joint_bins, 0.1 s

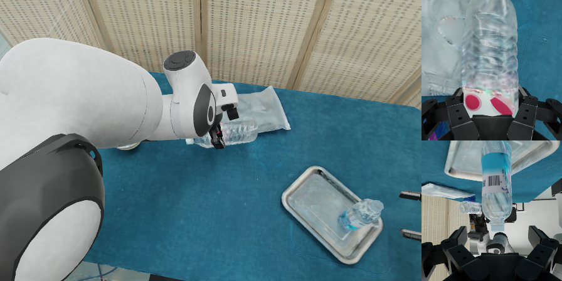R joints -20 30 -26 -116 57 76 -22, 436 -383 169, 9 95 -30, -100 9 1, 85. L joints -9 21 -5 -123 -25 152 31, 582 87 96, 11 -26 -96, -92 -38 0, 60. Camera 158 12 796, 49 12 -86, 24 -97 0

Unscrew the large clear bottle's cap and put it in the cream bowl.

128 128 128 128 128 128 128 255 127 127 129 128 129 127 127 62
